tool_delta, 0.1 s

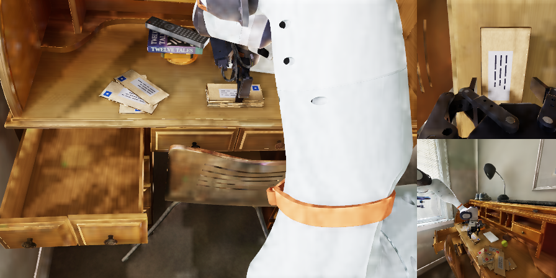R 158 682 764, -2 100 0, -10 0 99, 87. Camera 713, 9 76 64, 99 -11 0

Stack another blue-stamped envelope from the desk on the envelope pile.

R500501499500500500501
